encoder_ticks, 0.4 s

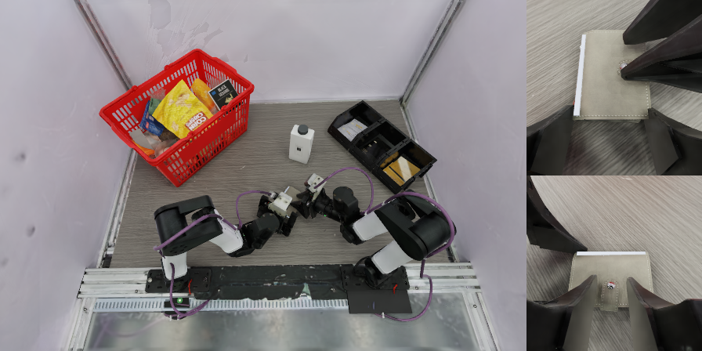R joints 31 89 10 62 -23 -5, 251 -78 55, 55 80 -26, 82 -57 -2, 34. L joints -68 106 29 51 -32 -13, 224 -29 19, 78 -51 -37, -56 -83 -2, 75. Camera -171 10 952, 50 2 -86, -1 -100 -3
2401,3058,2162,2756,1782,1986,34,1276,3259,2383,2631,1680,1906,75

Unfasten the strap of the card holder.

2398,3064,2162,2771,1772,1993,34,1277,3251,2387,2629,1675,1904,62
